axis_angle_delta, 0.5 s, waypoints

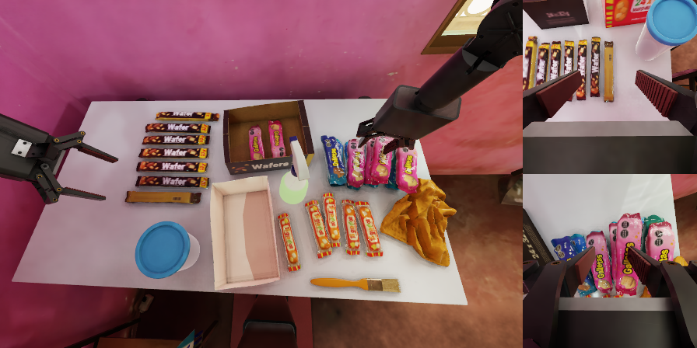R 459 -267 89, 20 -6 -98, -29 -96 0, 56. L 333 360 155, 0 -47 -88, -100 0 0, 83. Camera 168 -13 582, 39 6 -92, 3 -100 -5

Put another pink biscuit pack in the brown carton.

right position: -1.9 -2.3 1.0; rotation: -0.09 0.73 0.68 0.5; gripper: 5.6
left position: 0.0 -0.1 0.0; rotation: 0.72 -0.58 -0.39 0.9; gripper: 8.6
